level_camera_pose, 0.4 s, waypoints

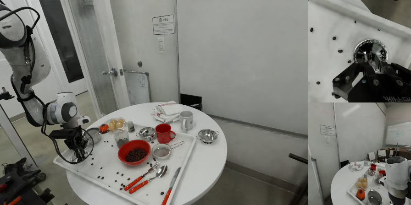R -477 585 652, -3 98 -19, -99 0 14, 22. Camera 610, -5 44 90, 99 11 0
R381646413497598481401500514022

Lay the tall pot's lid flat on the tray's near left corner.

R381640413496598482401499515030
